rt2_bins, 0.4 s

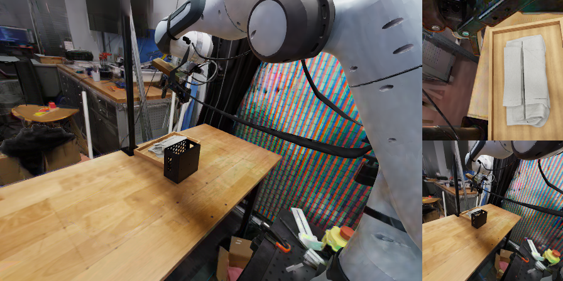R 772 -139 262, 28 6 -96, -94 -20 -29, 89. Camera 138 374 498, 54 -72 -44, -76 -64 13

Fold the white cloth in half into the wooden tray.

0 128 128 127 128 128 128 0
